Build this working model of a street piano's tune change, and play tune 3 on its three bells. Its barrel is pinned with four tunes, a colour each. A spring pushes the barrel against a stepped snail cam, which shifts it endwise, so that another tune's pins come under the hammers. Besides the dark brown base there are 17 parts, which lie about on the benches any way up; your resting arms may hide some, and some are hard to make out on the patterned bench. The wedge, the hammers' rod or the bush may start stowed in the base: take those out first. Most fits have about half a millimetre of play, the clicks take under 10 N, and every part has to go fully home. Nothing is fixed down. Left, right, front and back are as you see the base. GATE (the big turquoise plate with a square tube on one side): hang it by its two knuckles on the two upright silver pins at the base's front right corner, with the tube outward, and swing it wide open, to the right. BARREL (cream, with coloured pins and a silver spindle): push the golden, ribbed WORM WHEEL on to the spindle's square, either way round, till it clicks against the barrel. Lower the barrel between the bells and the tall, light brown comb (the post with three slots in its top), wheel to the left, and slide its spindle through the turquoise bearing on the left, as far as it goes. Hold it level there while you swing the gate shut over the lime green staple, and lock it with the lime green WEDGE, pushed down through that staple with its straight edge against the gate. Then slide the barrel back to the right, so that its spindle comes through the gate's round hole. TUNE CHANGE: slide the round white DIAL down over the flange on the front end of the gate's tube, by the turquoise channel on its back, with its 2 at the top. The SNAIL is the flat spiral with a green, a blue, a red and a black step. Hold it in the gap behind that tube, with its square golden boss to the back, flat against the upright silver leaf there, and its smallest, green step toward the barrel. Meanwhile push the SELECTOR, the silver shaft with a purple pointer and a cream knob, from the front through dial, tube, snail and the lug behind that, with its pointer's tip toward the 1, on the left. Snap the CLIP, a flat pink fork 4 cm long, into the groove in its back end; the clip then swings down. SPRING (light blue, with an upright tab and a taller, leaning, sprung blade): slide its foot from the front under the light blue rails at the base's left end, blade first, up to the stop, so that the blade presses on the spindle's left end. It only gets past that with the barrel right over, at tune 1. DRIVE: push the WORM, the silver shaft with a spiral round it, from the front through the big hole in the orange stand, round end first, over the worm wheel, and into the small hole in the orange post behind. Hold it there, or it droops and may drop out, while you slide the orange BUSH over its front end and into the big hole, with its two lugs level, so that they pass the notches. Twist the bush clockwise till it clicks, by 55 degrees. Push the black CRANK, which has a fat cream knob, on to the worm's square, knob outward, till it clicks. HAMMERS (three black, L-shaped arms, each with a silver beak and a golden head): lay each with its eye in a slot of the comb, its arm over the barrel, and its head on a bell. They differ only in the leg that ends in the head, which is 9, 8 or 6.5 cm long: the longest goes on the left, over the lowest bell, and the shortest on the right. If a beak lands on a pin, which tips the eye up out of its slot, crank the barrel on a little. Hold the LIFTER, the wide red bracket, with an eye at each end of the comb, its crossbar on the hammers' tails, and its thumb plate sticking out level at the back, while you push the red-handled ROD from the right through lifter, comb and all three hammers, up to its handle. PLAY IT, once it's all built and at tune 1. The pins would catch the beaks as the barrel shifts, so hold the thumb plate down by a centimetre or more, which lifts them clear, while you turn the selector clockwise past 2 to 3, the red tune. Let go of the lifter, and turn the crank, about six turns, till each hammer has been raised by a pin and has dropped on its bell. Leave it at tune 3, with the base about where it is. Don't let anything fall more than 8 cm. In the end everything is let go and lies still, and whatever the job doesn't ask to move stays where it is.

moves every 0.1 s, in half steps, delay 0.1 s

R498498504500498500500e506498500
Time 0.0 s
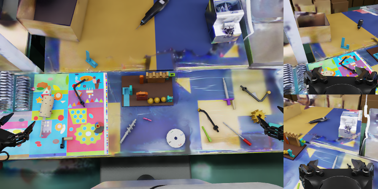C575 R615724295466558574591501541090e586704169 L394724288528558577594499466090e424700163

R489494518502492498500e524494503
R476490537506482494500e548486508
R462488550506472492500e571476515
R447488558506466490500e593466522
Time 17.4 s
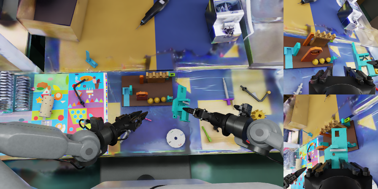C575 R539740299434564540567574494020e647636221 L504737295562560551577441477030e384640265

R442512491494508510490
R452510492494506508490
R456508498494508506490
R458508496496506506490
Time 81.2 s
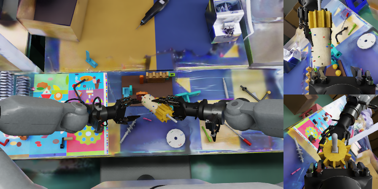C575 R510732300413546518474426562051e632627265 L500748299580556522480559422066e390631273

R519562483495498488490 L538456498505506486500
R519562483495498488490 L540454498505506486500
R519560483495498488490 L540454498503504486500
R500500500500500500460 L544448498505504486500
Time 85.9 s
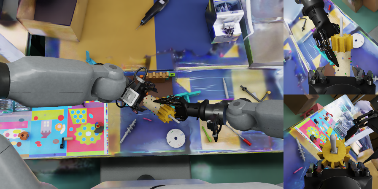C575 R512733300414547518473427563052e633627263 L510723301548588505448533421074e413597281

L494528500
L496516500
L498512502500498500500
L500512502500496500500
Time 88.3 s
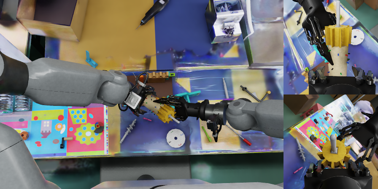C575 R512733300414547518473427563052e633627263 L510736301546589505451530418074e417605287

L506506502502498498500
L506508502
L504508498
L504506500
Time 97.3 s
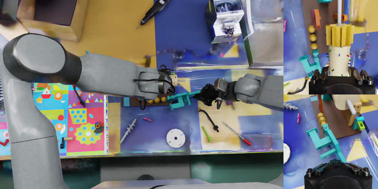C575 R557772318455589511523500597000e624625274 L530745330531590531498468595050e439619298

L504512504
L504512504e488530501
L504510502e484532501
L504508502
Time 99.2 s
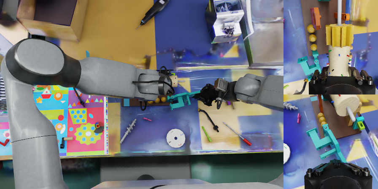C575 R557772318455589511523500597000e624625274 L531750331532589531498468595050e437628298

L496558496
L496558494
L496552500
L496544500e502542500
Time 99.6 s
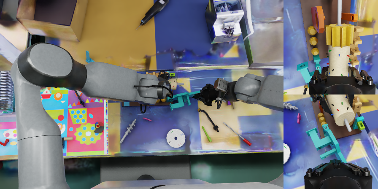C575 R557772318455589511523500597000e624625274 L531760330532589532498467594050e439635299

L496534500e498538498
L498520500
L500516500
L500516500
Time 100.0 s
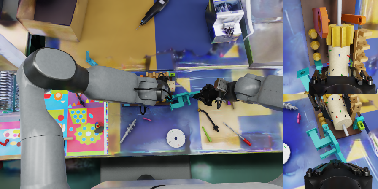C575 R557772318455589511523500597000e624625274 L531766331532589532497467594050e439640299

L500518498
L498516500
L498514500
L498514498
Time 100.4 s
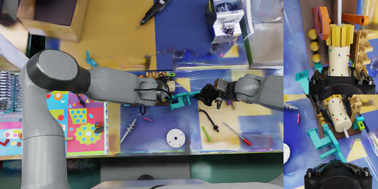C575 R557772318455589511523500597000e624625274 L531769331532589532497467594050e440642299

L500514498
L500512498
L498510498e496514498
L498506498e496512498
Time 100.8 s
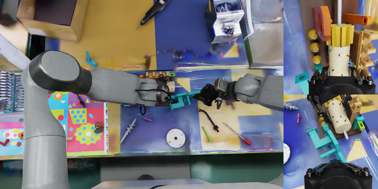C575 R557772318455589511523500597000e624625274 L531771331532589532498467594050e441644299

L498504498
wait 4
L500500498
L500498498500498502490
hold
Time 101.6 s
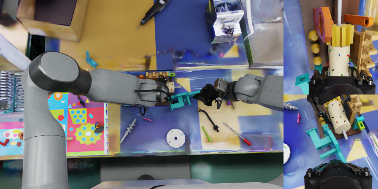C575 R557772318455589511523500597000e624625274 L530771331531589532497467594050e440645298

L504498496
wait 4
L496500500
L494500502
L490500502
L490500502
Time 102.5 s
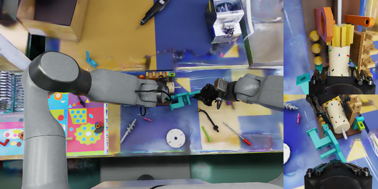C575 R557772318455589511523500597000e624625274 L530771330531590532497467594050e440645298

L488500501
L488500503
L488500503
L488502503
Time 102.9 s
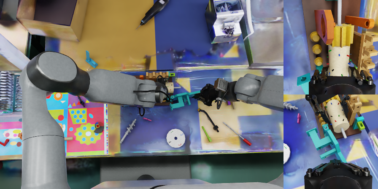C575 R557772318455589511523500597000e624625274 L529771330532589532497467594050e439645298

L490502504
L490504504
L490504506
L490504504
L492502504
L494502502
L506498498
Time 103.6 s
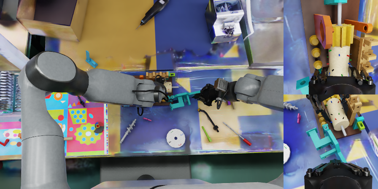C575 R557772318455589511523500597000e624625274 L527772331530590532497467594050e438644298

L508496498
L506498498
L506498498
L506498498
L504498500
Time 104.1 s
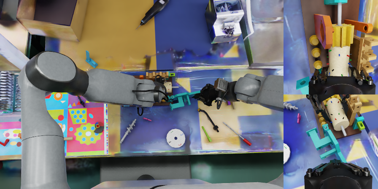C575 R557772318455589511523500597000e624625274 L528772331531590532497467594050e438644298

hold
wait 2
L492500500
L484500499
L474500499
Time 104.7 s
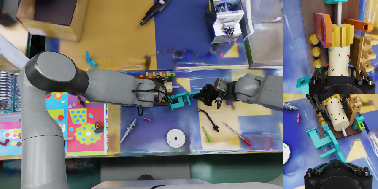C575 R557772318455589511523500597000e624625274 L528771331531589532497467594050e438644298

L472502499
L474502499
L478500499
L480502499
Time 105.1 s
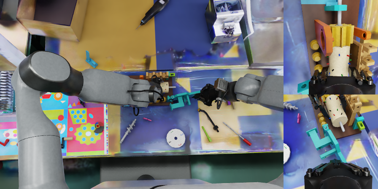C575 R557772318455589511523500597000e624625274 L523771330531589532497467594050e435643298

L488502499
L488502499
L486502499502500502490
L482502501
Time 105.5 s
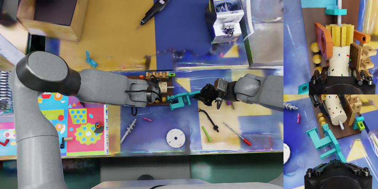C575 R557772318455589511523500597000e624625274 L522771330531589532497467594050e434643297

L482502499
L486502501
L492502500
L494502500
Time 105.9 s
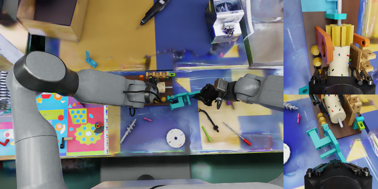C575 R557772318455589511523500597000e624625274 L520771330531589533497467594050e433642297

L494502500
L494502500
L494502500
L496500500
L496500500
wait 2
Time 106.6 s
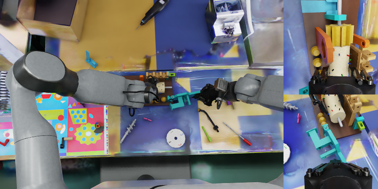C575 R557772318455589511523500597000e624625274 L519771330531589533497466594050e432642297

hold
hold
hold
L500500500498500504490
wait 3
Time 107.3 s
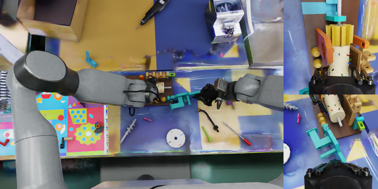C575 R557772318455589511523500597000e624625275 L519771330529590532498467594050e433642297

hold
R493500522
R488498543
R481498555
R478500553
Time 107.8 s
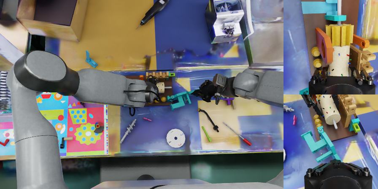C575 R555772324455589511523500597000e622626277 L519771330529590532498467594050e433642297

R470502549
R466500546
R458500540
R454502536
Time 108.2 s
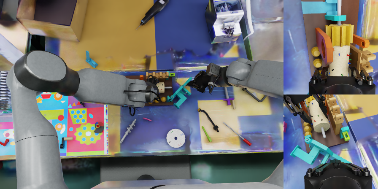C575 R550771334455589511523500597000e616628283 L519771330529590532498467594050e433642297

R469502519
R471500511
R471502511
R469500511
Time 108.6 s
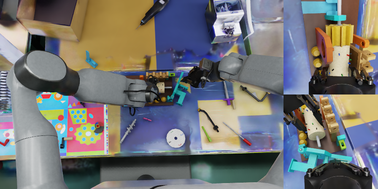C575 R543772338455589511523500597000e611629286 L519771330529590532498467594050e433642297

R476500509
R480500505
R484500503
R486500501
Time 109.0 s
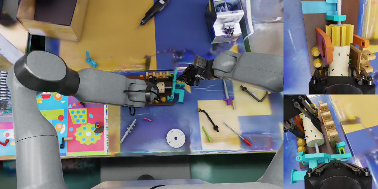C575 R539772340455589511523500597000e608630288 L519771330529590532498467594050e433642297

R488500503
R488500503
R488500501
R486500501
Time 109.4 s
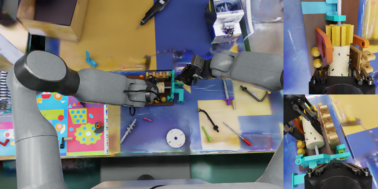C575 R537772340455589511523500597000e607630289 L519771330529590532498467594050e433642297

R484498501
R486498501
R488498499
R492498500
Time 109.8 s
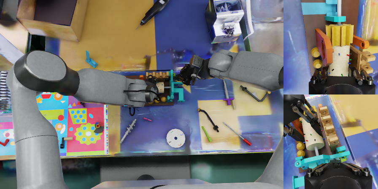C575 R536772341456589511523500597000e606630290 L519771330529590532498467594050e433642297

R492498500
R492498500
R492498500
R492498500
R494498500
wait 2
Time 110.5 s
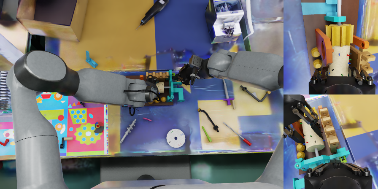C575 R535772341455589511523500597000e606630290 L519771330529590532498467594050e433642297

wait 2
L506500500
L512500501
L516500501
L516500501
L516500503
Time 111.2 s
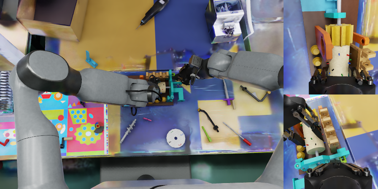C575 R535772341455589511523500597000e606630290 L521771330529590532498467594050e435642298

L516500503
L510500502
L508500502
L508502502
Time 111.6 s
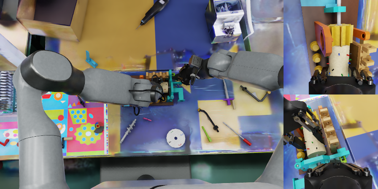C575 R535772341455589511523500597000e606630290 L523771330529590532498467595050e436643298

L508502502
L508500502
L508500502
L508502502
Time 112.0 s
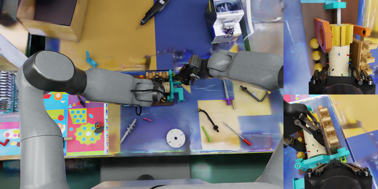C575 R535772341455589511523500597000e606630290 L525771330529590532498467595050e438643298

L506502502
hold
hold
hold
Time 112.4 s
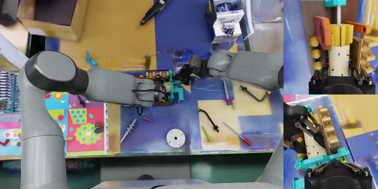C575 R535772341455589511523500597000e607630290 L526771330529590532498467595050e438643298

R518478497 L498502502500498500514
R536454494 L498500502500498500509
R547444486500508502529 L494490496500498502507
R553448476502514502529 L484482489
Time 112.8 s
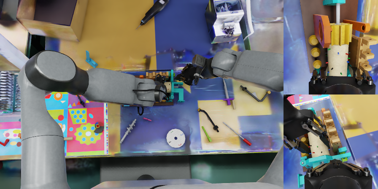C575 R537766339454588510523501597003e610627287 L527770331529590532497467594058e438643298

R545460472502514502523 L484480491
R546468464504520502506 L478468489
R548472456506526504500 L475454483
R542478454504524506500 L477456485
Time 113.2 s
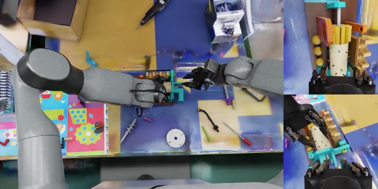C575 R545758332454587518534499594028e622621276 L525764328529590532497467594058e435639298

R545486476506526506500 L464458490498496500481
R550492492508530506500 L448454496496490498481
R542498494504524506500 L452462500496490500488e468452489
R539502488502522506500 L450476508494488500500e474454489
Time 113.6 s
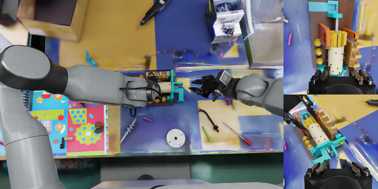C575 R553755328454584529550497587028e633622263 L519755327529590532493469595041e427632296

R541500486506524506500 L435482521494484498500
R543504478504526506500 L421484528492480498500
R544504460504526506500 L423488524492480496500
R543502444504524506500 L425492527492480496500e461472478
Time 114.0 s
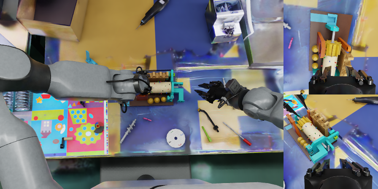C575 R560755324455580540563497577028e639626251 L508750331529591531481474595040e419625293

R541504434502524506500 L427498523492482498500e469472481
R535504436504522504500 L427498529494482498500
R529504433504518504500 L423504526494480496500
R527504429502518506500 L423506526494480494500
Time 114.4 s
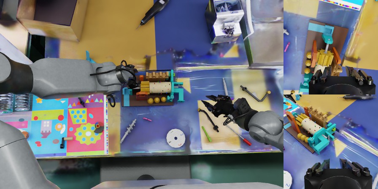C575 R566755311459578548573496568028e646633229 L495749336529591530468480593040e411622288

R520500459502516506500 L447506516496488498500
R520504461502516506500 L449504518496486498500
R523514445502512502500 L441502519494484496500
R525524425500516504500 L425504529496480496500
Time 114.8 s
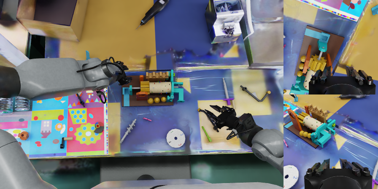C575 R570756302461575553578497562028e646644203 L485749340530591530459484590040e405622284

R518516449498512504500 L449504518498488498500
R520524449498510502500 L447504516496488496500e483492485
R523528445502510500500 L435502521494484494500e477494479
R525542425498514502500 L415506528496478496500
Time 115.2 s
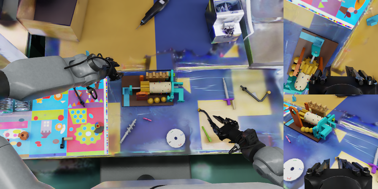C575 R572758292463573557582498557028e642645189 L476749344531590531450488586040e399622280

R518532447496510502500 L445506518498486496500
R518534449498508500500 L451510512496488496500
R521536445502510500500 L441514515496484494500
R523548429496512502500 L429516521496482496500
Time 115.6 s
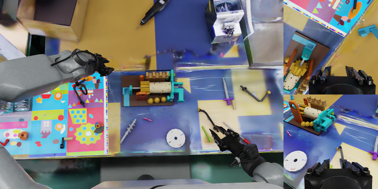C575 R575763282465572560586499551028e640645181 L465749349532589533441492580040e395622276

R516536449496508500500 L450516510496488498500
R516530459498506500500 L460518508498490498500
R514526463500506500500 L462526504498492496500
R516528461498506500500 L460526504498492498500
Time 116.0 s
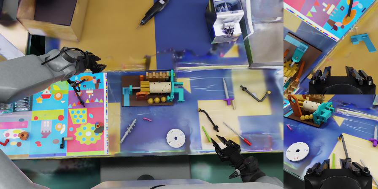C575 R577769273467571562588500547028e637645176 L457751352533588535435495575040e392624274

R512522466 L464522502498492500500
R511520472498504500500 L472518501498494500500
R509518476 L476518499498494500500
R507516480 L478516499498494500500
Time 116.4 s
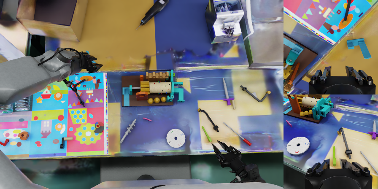C575 R579772268468571563589501545028e635645173 L453754354533587536432496573040e391627273

R507512484498502498500 L480512499
R507510486 L482510499498496500500
R507510486500504500500 L482512497
R507512484 L482512497498496498500
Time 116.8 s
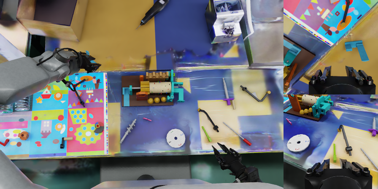C575 R579773266469571563590501544028e635646172 L451755354533587536430496572040e391628273

R507512486 L482510497
R506508492 L486510495e504496502
R506506494 L490508496e506494504
R504506494 L488506495
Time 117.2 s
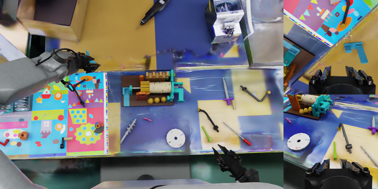C575 R580774265469571564590501543028e634646171 L450756354534587537429498571040e391628273

R504506496 L488504497
R504506496 L490504496
R504506496 L490504496
R502504496 L492502498
L494502498
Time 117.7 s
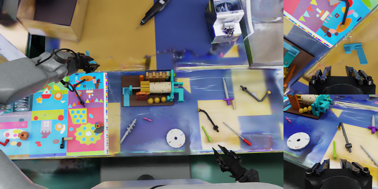C575 R580774265469571563590501543028e634646171 L449756354533587537429497571040e391627273

hold
hold
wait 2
R497512512 L480518509498494498500
R493522522 L463534516498490494500
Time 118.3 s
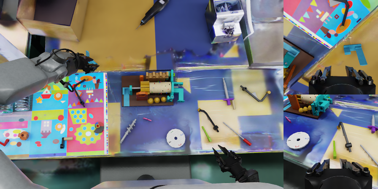C575 R580775265470571563590501543028e634647171 L448757354533587536429498570040e391628273

R493520526 L459538516500490496500
R493516524 L465530512500490496500
R495510514e487524487 L484516507500494496500
R493510514e483528483 L494508504
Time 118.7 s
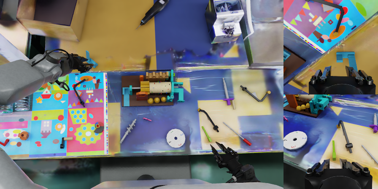C575 R579779268470572563590501543028e633653172 L441763357533586538424501565040e391632273

R495514518 L504502502
R495514518 L504500500
R493510514 L506500498
R496508510e481522483 L506502498
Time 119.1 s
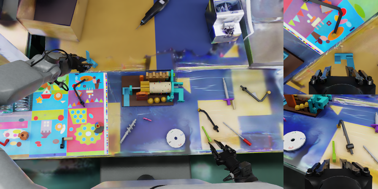C575 R578782271470571563591501542028e631658170 L440764357533586538423501564040e390633273

R496506508e477522477 L504502498
R500504510
R497504512
R496506510
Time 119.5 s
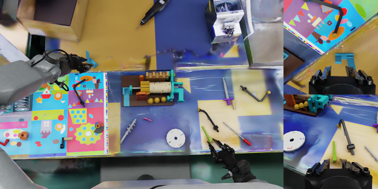C575 R577783272470571563590501543028e628661168 L440764357533586538424501564040e390633273

R496506508e481520483
R498504504500500502471e481514483
R504498506500504502471
R504498504500502500482
